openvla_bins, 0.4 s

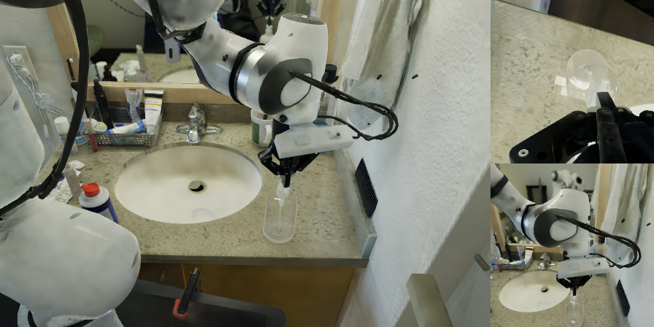R 87 37 793, -1 77 63, -97 15 -20, 0. Camera 714, 1 -77 -64

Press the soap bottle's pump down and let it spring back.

86 65 97 127 129 128 155
